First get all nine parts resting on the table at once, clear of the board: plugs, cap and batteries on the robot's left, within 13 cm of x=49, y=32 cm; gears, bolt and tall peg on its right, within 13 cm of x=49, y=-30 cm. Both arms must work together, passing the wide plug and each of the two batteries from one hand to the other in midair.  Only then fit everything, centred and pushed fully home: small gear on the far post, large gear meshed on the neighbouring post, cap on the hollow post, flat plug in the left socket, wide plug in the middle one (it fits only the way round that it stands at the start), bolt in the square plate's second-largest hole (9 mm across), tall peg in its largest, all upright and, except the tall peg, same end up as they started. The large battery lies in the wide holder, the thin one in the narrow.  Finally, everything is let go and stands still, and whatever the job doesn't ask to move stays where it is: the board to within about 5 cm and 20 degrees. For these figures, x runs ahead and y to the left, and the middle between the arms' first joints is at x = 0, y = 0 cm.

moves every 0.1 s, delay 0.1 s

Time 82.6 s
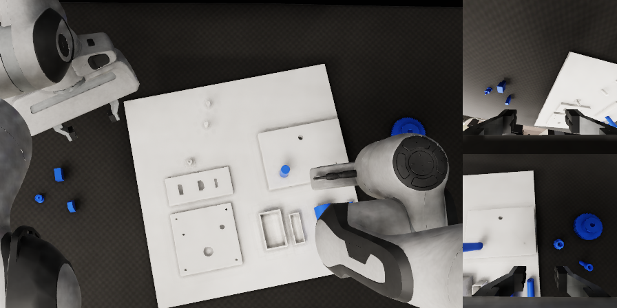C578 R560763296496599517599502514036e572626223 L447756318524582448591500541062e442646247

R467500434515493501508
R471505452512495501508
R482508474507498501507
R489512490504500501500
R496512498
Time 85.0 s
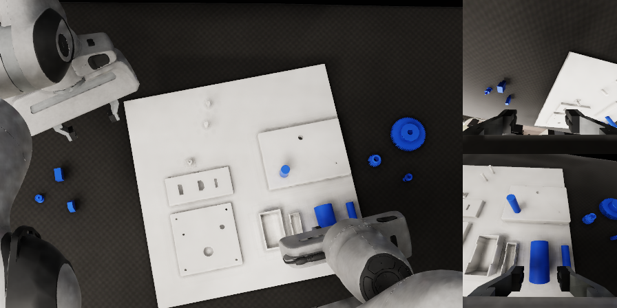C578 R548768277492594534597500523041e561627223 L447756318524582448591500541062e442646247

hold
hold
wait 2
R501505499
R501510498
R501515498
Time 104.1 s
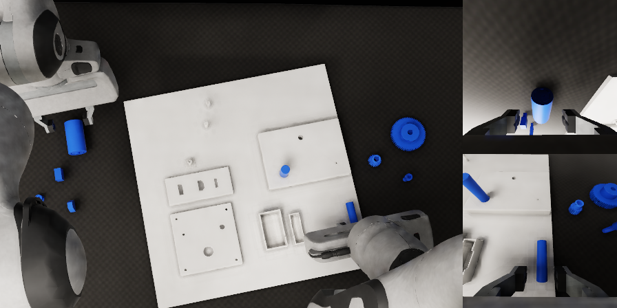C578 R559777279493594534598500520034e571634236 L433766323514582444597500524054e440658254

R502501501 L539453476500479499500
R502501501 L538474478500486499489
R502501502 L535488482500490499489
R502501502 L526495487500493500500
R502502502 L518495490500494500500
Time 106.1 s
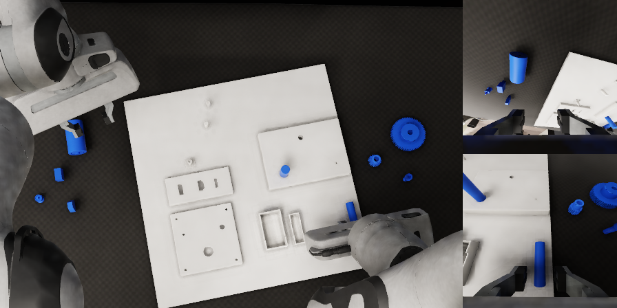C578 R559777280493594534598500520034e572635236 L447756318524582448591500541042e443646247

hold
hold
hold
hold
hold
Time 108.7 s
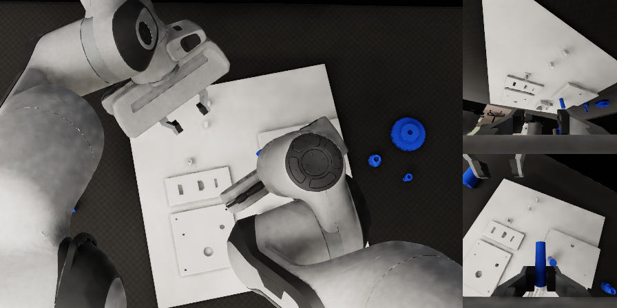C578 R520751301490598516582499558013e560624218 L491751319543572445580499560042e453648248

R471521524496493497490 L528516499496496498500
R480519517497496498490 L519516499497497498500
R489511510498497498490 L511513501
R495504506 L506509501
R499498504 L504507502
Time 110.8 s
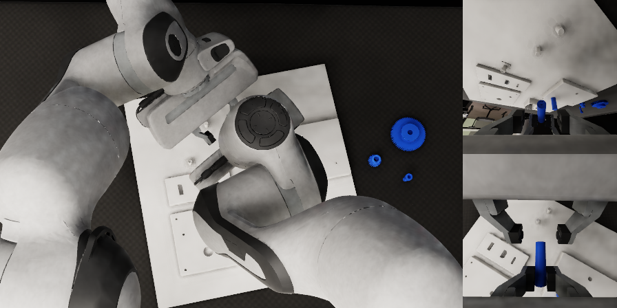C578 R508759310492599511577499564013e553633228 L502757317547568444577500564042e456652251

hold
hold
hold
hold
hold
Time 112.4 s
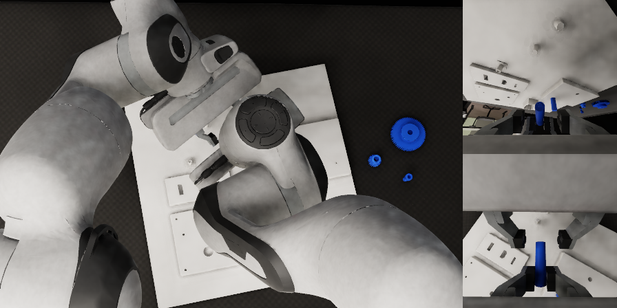C578 R508759310491599511577500564013e554633229 L503759316547567443577500564040e456653252

L501504495
L501502495501500500505
L501502495
L501503495
L501503495
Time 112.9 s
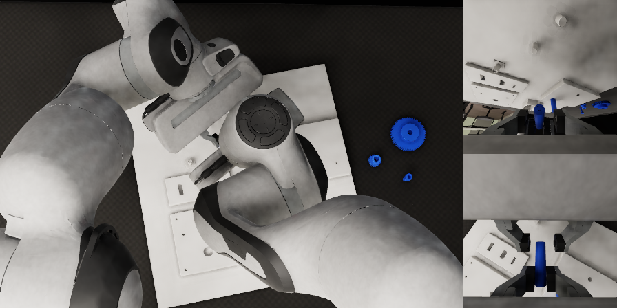C578 R508759310491599511577500564013e554633229 L504760315548567443577500564032e456653252

L501502496
L501501496
L501501496
L501501497
L500501497
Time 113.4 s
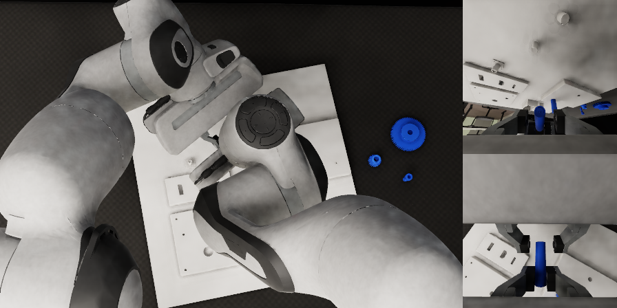C578 R508759310491599511577500564013e554633229 L504760315548567443576500564032e456653252

L500499497
L499498498
L498497499
L498497499
L498497499
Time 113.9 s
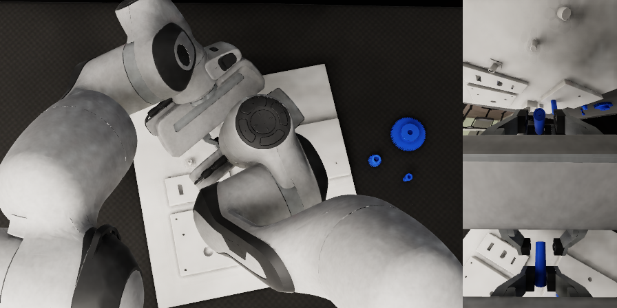C578 R508759310491599511577500564013e554633229 L505761314548567443577499564032e456653252

L498498499
hold
hold
hold
hold
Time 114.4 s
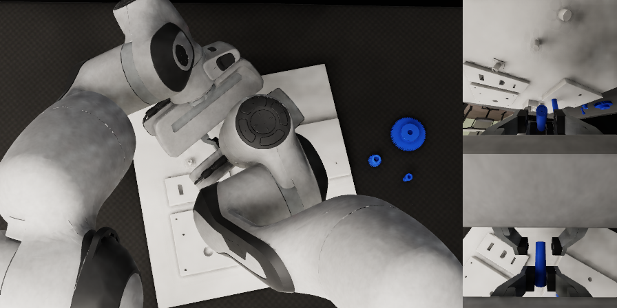C578 R508759310491599511577500564013e554633229 L504760314548567444577499564032e456652251

hold
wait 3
L500500501500500500486
L500500501500500500486
L500500501500500500492
hold
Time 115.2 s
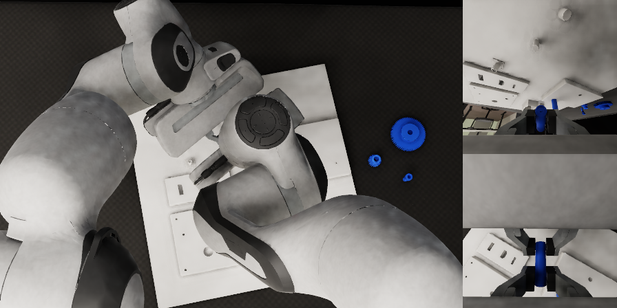C578 R508759310491599511577500564013e554633229 L504760314548568444577499564015e456652251

hold
hold
L500500500500500500494
L500500500500500500494
L500500500500500500495
L500500500500500500495
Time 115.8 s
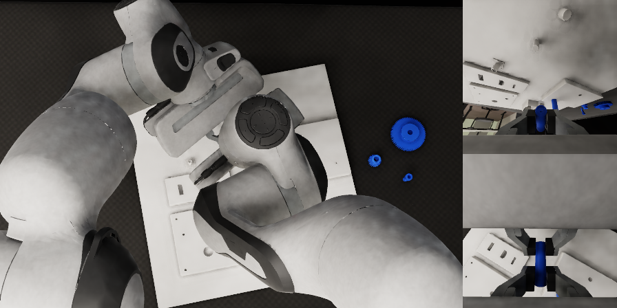C578 R508759310491599511577500564013e554633229 L504760314548568444577499564013e456652251

R501500499500500500531 L500500500500500500495
R501500499500500500531
R501500499500500500526
R501500499500500500505
R501491498 L495494506
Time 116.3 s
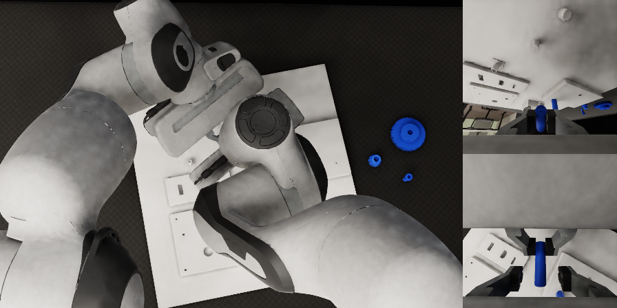C578 R508759310491599511577500564044e554632228 L504760314548568444577499564013e456652251

R502482497 L491487512
R515477490498506499500 L471483516501503501490
R528473482496511498500 L453481518502506501490
R544487473493519496500 L428490513503511502490
R556502466491525495500 L411500507504514503490
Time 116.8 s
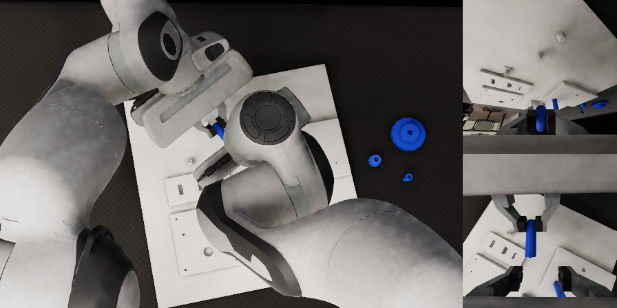C578 R512755308494599509580500560044e555630226 L497757318546569444578498562013e454652251

R550516471492524496500 L403508502505516504490
R540525479493520497500 L402513498505517504490
R521524491496513498493 L404514496505518504490
R506521501498508500493 L406515495505518504490
R498516506500505500500 L407516495504518504490
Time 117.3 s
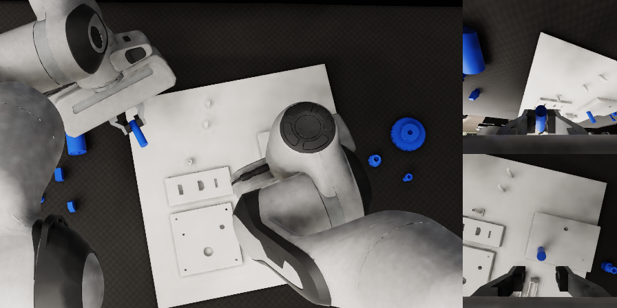C578 R529760300501600500592500540035e559628223 L460760319532575443589497546013e446652251

R495513508501503501500 L407518495504518504490
R494509510501502501500 L411524499504517504490
R494507511 L415530502505516504490
R494507511 L434536507504513504490
R495507510 L450540512502511503490
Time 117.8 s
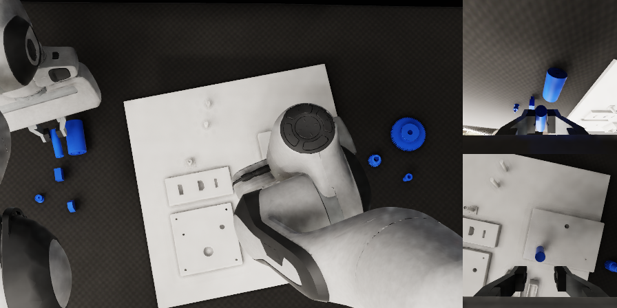C578 R530762300501600499592500538034e558629225 L425765316517581443596498527013e438654251

R495507509 L471539515501507503490
R495508509 L485536516500505502490
R495508510 L492527514500504502490
R495508510 L494517511499503502490
R496507509 L494510508499503503490
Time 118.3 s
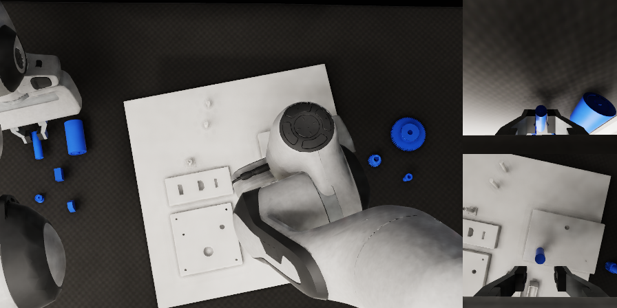C578 R529763300501600499592500538034e558629225 L416776319514582444598498521013e434661254

R496506508 L495506507499503503490
R497505507 L495505505499502502490
R497505506 L496506504499502502490
R498503504 L496507503499502502490
R498502502 L496507503499502502490
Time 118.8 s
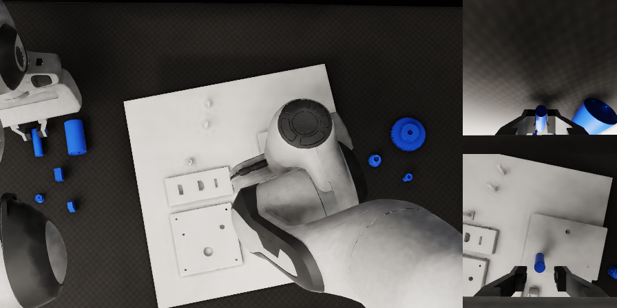C578 R529765302501600500593500537034e557630227 L416777320513582445598498521013e434663255

L496508503499502502490
L495508504499502502490
L495508504499502502490
L496508504
L497507503
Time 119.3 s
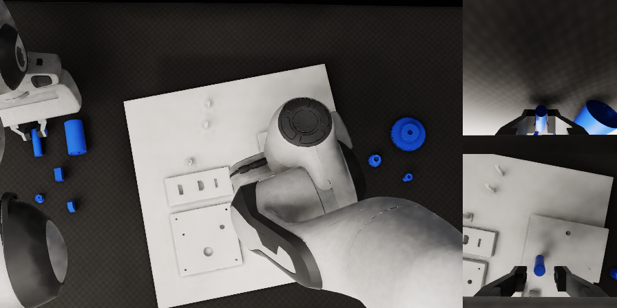C578 R528765303500600500593500536034e557631228 L415778320513582444598498520013e434664255

L497506503
L497505503
L496504503
L496504503
L496505503
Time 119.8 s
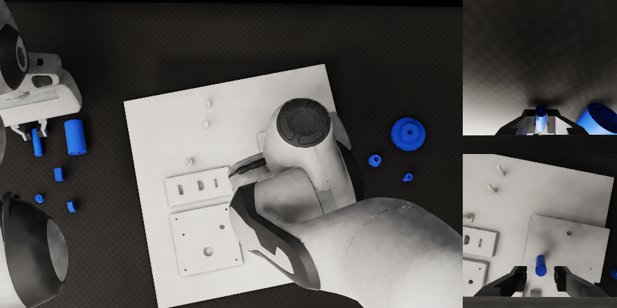C578 R528765303500600500593500537034e557631228 L415778320512582444598499520013e434664256

L497505503
L499504502
L499503501
L499502501
L499502501
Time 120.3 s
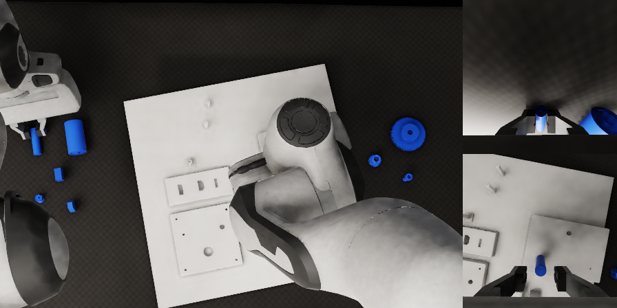C578 R528765303500600500593500537034e557631228 L414779321511582444598499519013e434666256

L499502500
L500502500
L500502500
L500502500
L500502500
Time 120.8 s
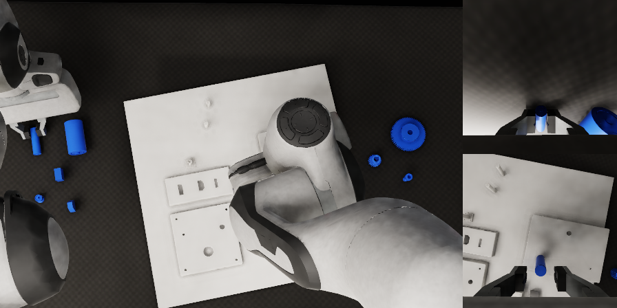C578 R528765303500600500593500537034e557631228 L414779321511582443598500518013e434666256

L500502500
L500502500
L500502500
R501506499 L500499500500500501522
R501513498 L500495499500500501522
R501519498 L500495499500500501520
R501525497 L501494500
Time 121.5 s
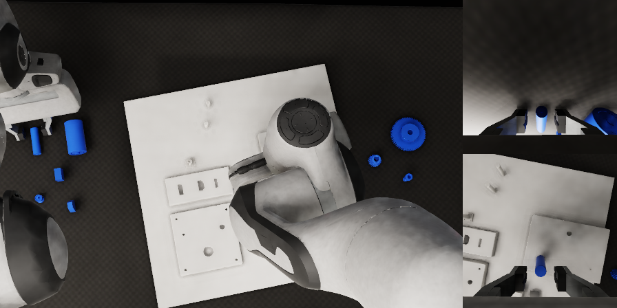C578 R528766303500600500593500537034e556631228 L414779321511582443598500518035e434666256

R501525497 L502486496
R501523498 L503479493
R500516499 L504464487503499501500
R500511501 L505448481506498502500
R499506502 L507450465515497503500
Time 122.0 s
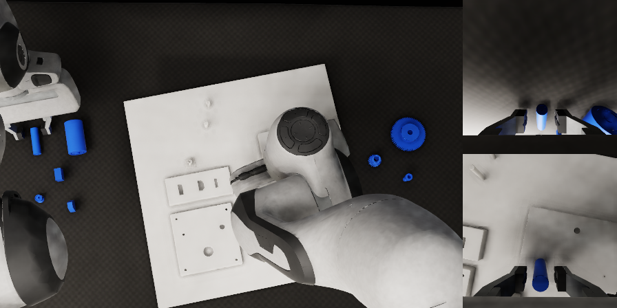C578 R529772301500600500593500537034e555634231 L414778321511582444598500518035e434664255

R499504502 L508458457518497504500
R499504503 L511468438523495505500
R499504502 L512476436519495504500
R499505503 L514484425524494505500
R499505503 L515489419530493506500
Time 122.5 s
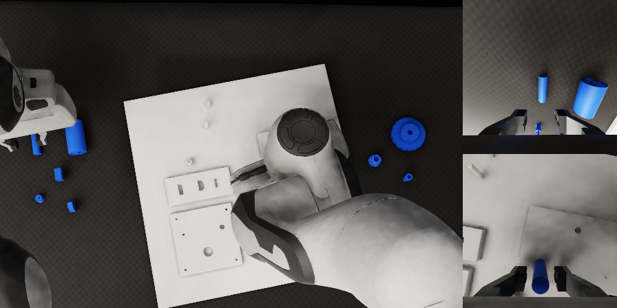C578 R529773301500600500593500537034e555635232 L415770311506595468598501521035e436642242

R499505503 L514497424530493506500
R499504503 L512501428527493505500
R499503502 L508502449517494503500
R499502502 L504503470510495501500
R499502502 L501499486505496500500
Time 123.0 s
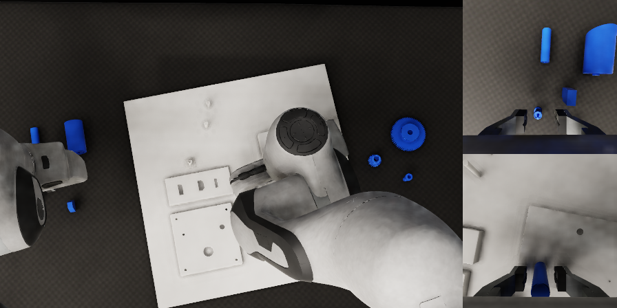C578 R529774302500600500593500537034e555636233 L419774293500600497597501524035e438631231

R499501502 L500495494503496499500
L499495495502497499500
L499496494501497499500
L499496494501497499500
L499497495501497499500
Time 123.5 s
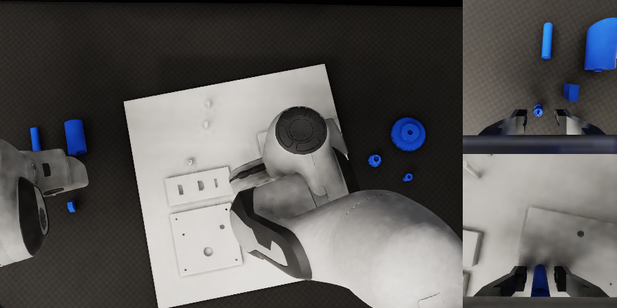C578 R528774303500600500593500537034e554636233 L419774293499600499597501525035e438631231

L499497495501497499500
L499497495501497499500
L499498495501497499500
L499498495501497499500
L499499495
L499499495
L499499496
L499500496
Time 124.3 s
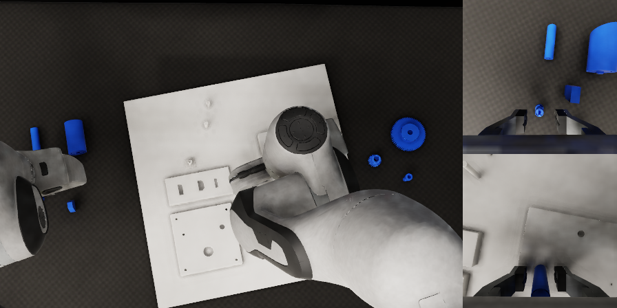C578 R528774303500600500593500537034e555636233 L418774293500600499596500528035e438631231

L500500496
L500500496
L500499497
L500499497
L500499498
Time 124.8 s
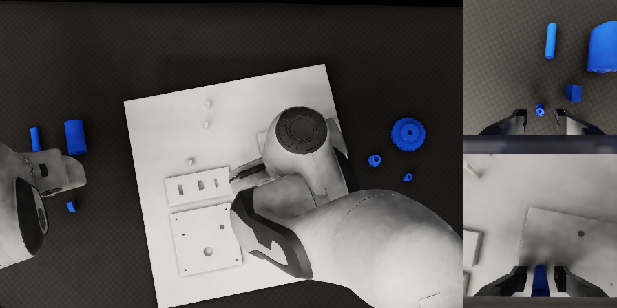C578 R528774303500600500593500537034e555636233 L418775292500600500596500528035e438631230

L500499498
L500498499
L500498499
L500498499
L500498500
L500498500
L500498500
L500498500
L500498500
L500498500
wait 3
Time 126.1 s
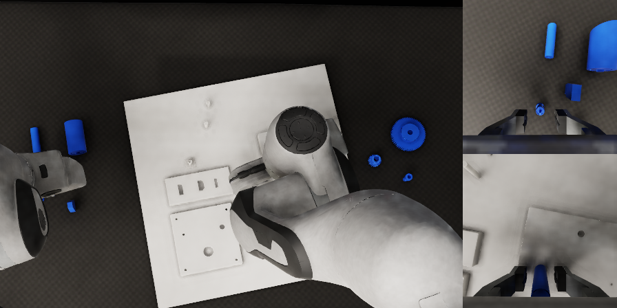C578 R528774303500600500593500537034e555636233 L418774292500600500596500528035e438631230

hold
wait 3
R500500499500500500486
R500500499500500500486
R500500499500500500489
hold
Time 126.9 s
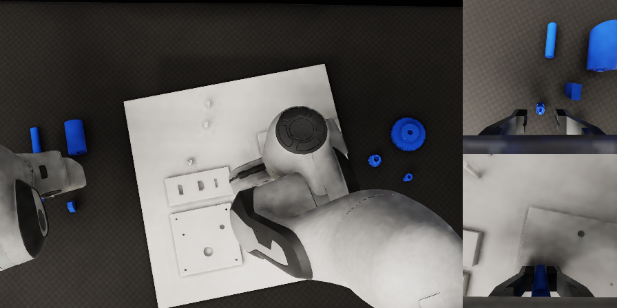C578 R528774303500600500593500537016e555636233 L418774292500600500596500528035e438631230

hold
hold
R500500499500500500493
R500500499500500500493
R501493496500500500493
R503487493500500500494
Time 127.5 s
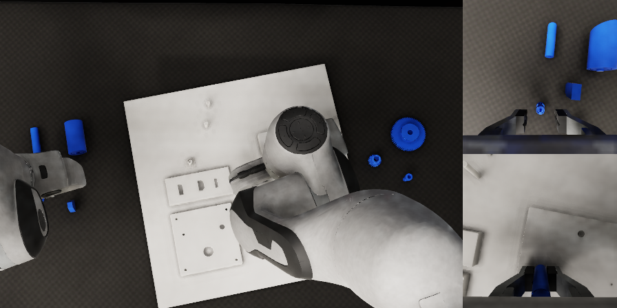C578 R528774303500600500593500537015e555636233 L418774292500600500596500528035e438631230

R503478493500500500494
R503469493
R508459491501502500490
R514452489501503500490
R538463479501509500490
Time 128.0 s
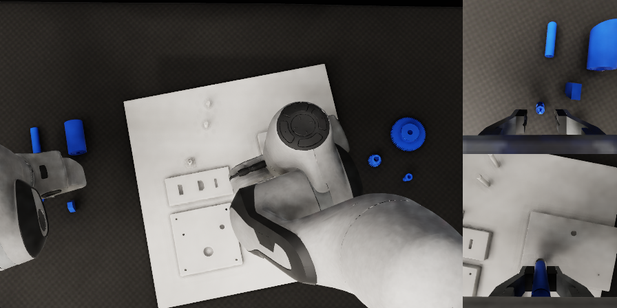C578 R528768302500600500593500537015e557633230 L418774292500600500596500528035e438631230

R561477470500514500490
R580496462500518500490
R589508458500520500490
R585515461502520500490
R578518464502518500490
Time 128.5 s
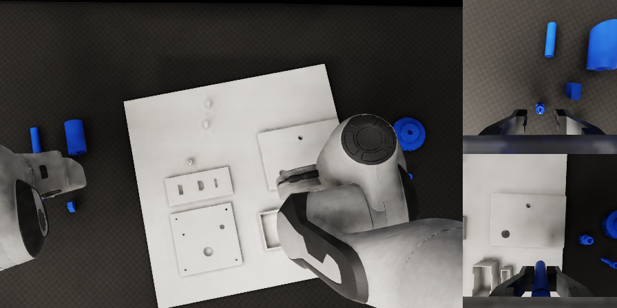C578 R555765292500600498599500517015e565626222 L418774292500600500596500528035e438631230

R561519475502515500490
R546519484502512500490
R527519496503507500490
R513521505502504499490
R504518507
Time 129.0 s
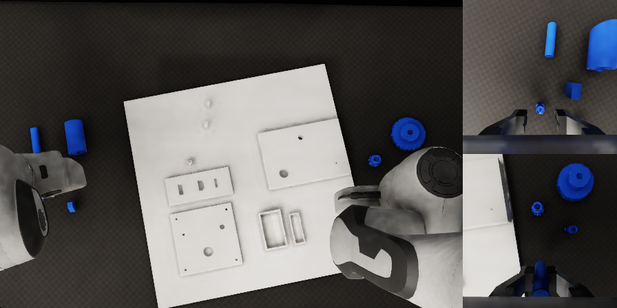C578 R573770286499600498600501503015e571626223 L418774292500600500596500528035e438631230

R499515507
R499511508
R499508508
R499506508
R499506508
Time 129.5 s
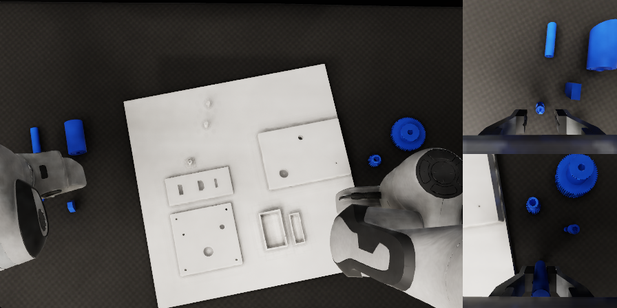C578 R573773286500600498600500503015e571628227 L418774292500600500596500528035e438631230

R500506507
R500507507
R500507507
R500507507
R500508507
R500508507
R500507506
R500506504
